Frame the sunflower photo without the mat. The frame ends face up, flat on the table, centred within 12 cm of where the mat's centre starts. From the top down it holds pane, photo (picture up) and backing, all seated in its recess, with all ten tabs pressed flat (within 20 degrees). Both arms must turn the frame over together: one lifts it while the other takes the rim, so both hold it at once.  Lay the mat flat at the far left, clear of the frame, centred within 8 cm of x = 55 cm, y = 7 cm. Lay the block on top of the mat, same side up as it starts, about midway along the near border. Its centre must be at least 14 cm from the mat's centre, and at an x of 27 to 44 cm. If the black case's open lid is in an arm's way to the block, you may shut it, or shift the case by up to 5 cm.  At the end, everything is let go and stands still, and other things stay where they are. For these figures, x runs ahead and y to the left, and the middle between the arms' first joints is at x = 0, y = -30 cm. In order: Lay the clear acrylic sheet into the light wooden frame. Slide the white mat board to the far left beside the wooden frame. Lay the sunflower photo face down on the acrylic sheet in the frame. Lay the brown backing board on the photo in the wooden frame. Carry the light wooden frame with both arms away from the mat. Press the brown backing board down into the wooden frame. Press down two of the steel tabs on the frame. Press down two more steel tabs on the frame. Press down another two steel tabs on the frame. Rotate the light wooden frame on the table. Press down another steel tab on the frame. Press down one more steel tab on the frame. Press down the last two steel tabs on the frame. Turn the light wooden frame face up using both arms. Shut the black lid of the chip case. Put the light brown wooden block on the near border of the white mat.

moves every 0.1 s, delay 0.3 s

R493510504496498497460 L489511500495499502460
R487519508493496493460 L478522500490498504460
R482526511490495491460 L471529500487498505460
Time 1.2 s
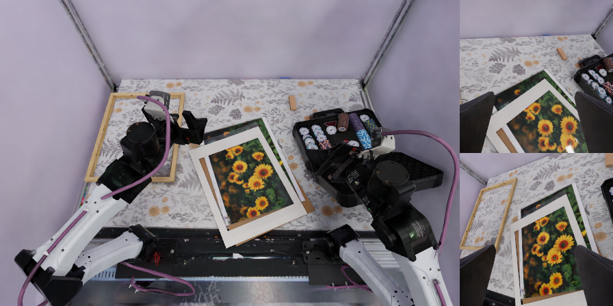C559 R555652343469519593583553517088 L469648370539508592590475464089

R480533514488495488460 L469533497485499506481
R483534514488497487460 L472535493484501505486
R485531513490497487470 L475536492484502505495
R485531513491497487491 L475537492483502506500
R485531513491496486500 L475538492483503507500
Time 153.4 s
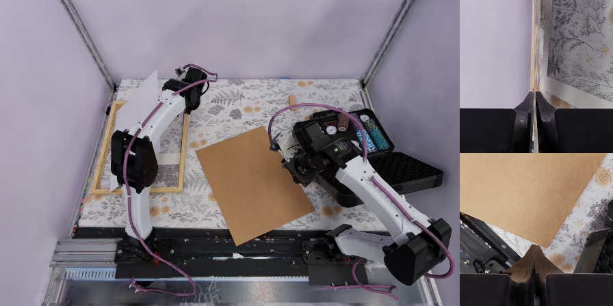C559 R545697343468591526564500577000 L427685407433551553562578504002

L498506508503508499498
L497507505502507499498
L497503504503505499498
L497500505504505499498
L497502505504505499498
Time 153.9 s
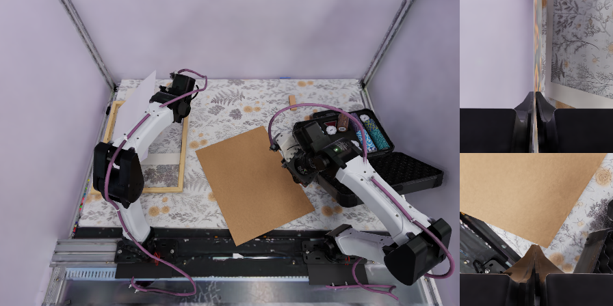C559 R545697343468591526564500577000 L424685404438551560563577500002

L496504503503505499498
L497503504502504499498
L499502506503503499498
L501502508503502499498
L502504508
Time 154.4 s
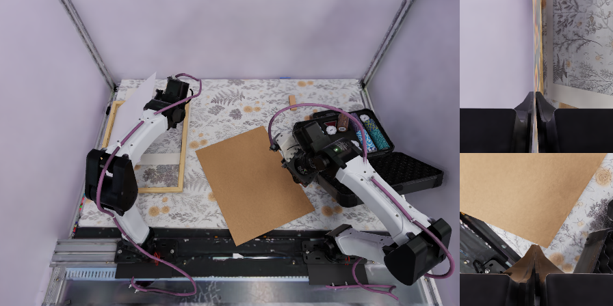C559 R545697343468591526564500577000 L421685403441550563564577498002

L502504507
L501504507
L501504506
L501504504
L501503503
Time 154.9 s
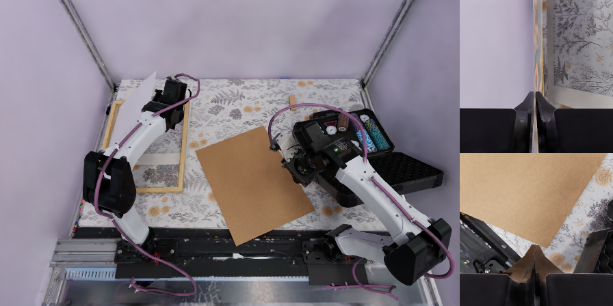C559 R545697343468591526564500577000 L422685403443549565564577498002

L501504502
L500504501
L500505500
L500505500
L500505500
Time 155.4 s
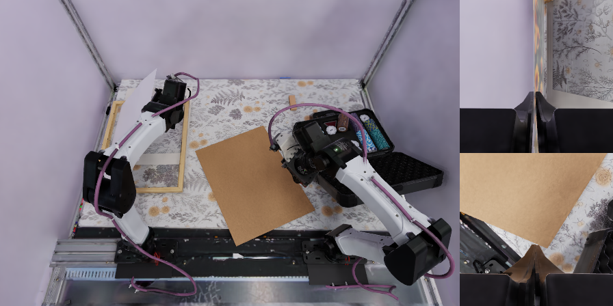C559 R545697343468591526564500577000 L422684405443548567565576500002

L500504500
L500504500
L500502500
hold
hold
hold
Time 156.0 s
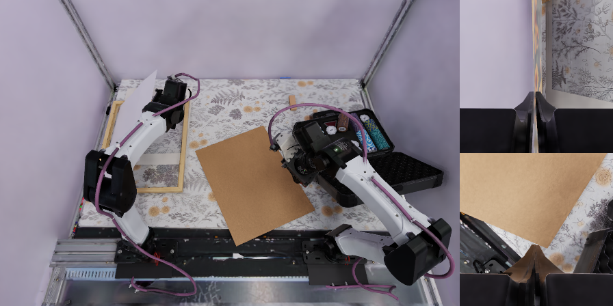C559 R545697343468591526564500577000 L422686405443549566564576499002

L508512499
L516525499
L520532500
L525538500
L526538500
L522533500503498500499
L519530501505497500499
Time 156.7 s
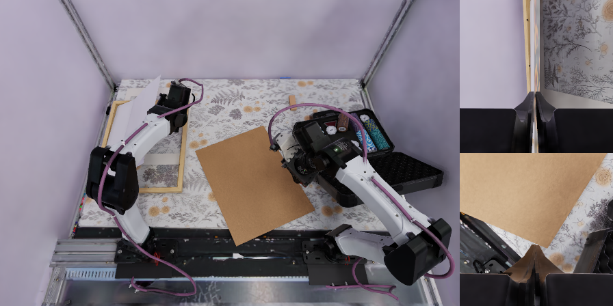C559 R545697343468591526564500577000 L426695405444551565564576495002

L515525501506496500499
L513521501507496499499
L512517501506497499499
L509508501506497500499
L508506501506498500499
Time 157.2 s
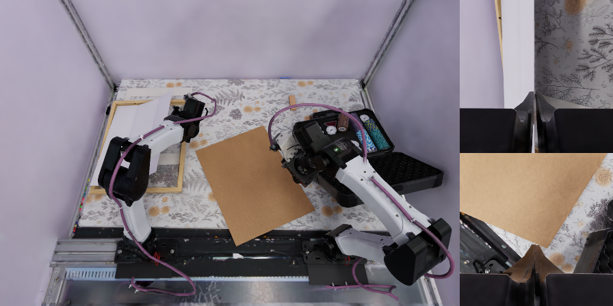C559 R545697343468591526564500577000 L432710404444553564564577493002

L507505501506498500499
L506506500505498500498
L506507500504498501498
L507506500504498501498
L507506499504498501498
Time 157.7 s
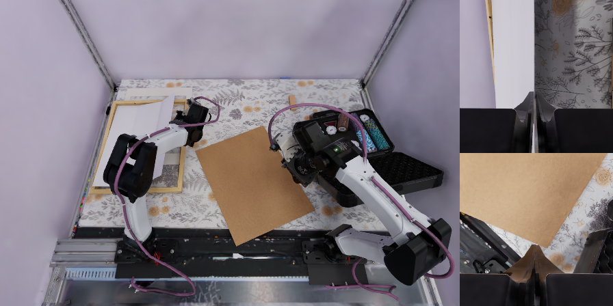C559 R545697343468591526564500577000 L433714404444552564565576495002

L506506499504499501499
L506504499504499500499
L505501499503499500498
L505498499503499500498
L505497499503499500498
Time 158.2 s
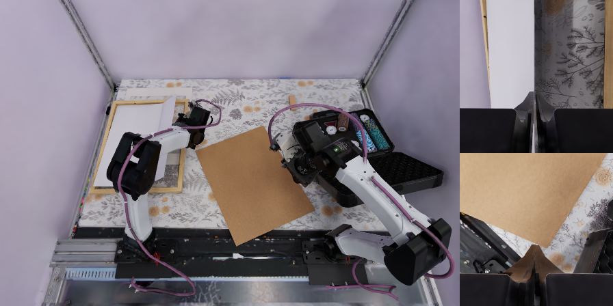C559 R545697343468591526564500577000 L434718404443551564565576496002

L505497499503499500498
L505497499503499500498
L505497499503499501499
L504498500
L502499500
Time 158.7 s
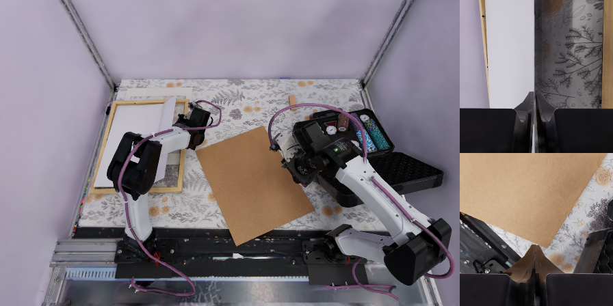C559 R545697343468591526564500577000 L434718404443551565565576497002

hold
L498500500
L498500500
hold
hold
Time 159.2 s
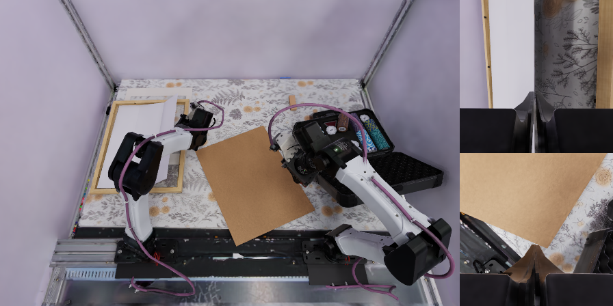C559 R545697343468591526564500577000 L436718404443549566564577499002

L501504500499500495537
L504508500500500490536
L507511500500500485530
L509514500499501481500
L509514500498501484500
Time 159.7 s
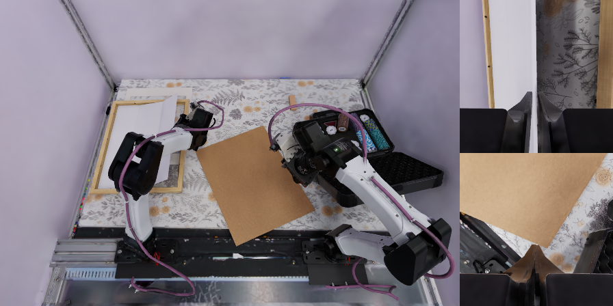C559 R545697343468591526564500577000 L436718404443549566565576500036

L508513499498501487500
L506511498498501490500
L506511498498501492500
L509510498497501493500
L513509498498501495500
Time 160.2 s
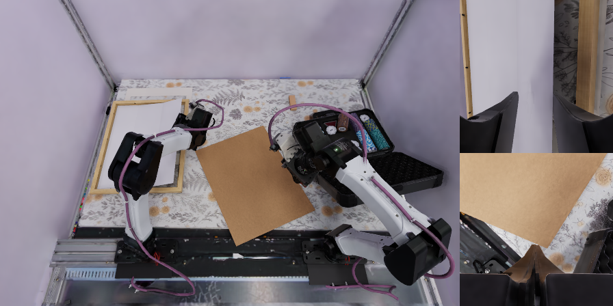C559 R545697343468591526564500577000 L439722405450556566575566501037

L515508498497501496500
L518506499497501497500
L521500501498502497500
L521494503500502497500
L518491503500501497500
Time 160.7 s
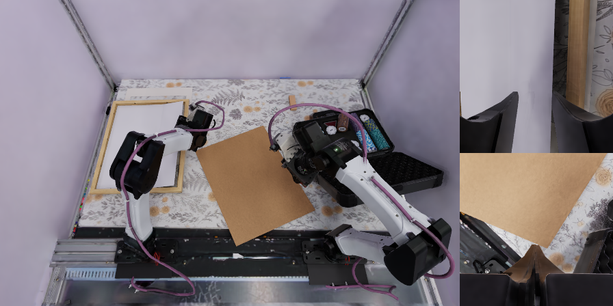C559 R545697343468591526564500577000 L441726403451558565577564501037

L517492502500501497500
L515492502
L513492501
L511493501
L508493501
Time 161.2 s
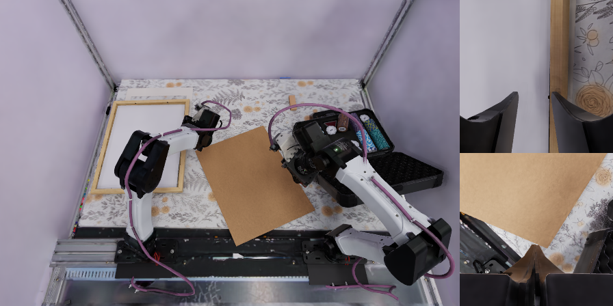C559 R545697343468591526564500577000 L446724404453559565578562501037

L505494501
L504495501
L504494501
L504494502
L504495502
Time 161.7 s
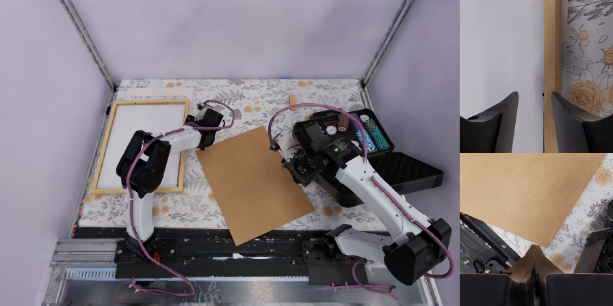C559 R545697343468591526564500577000 L448724404453560565578562500037

L503497501
hold
hold
hold
hold
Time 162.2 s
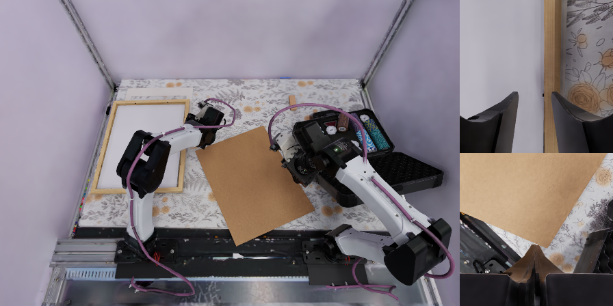C559 R545697343468591526564500577000 L449723404453560565579562500037

hold
R494508489499494498500 L512492503500500500463
R489517478498487495500 L524484506500500500463
R490518477498487495500 L524484507500500500475
R488521472498485494500 L529487506499504495500
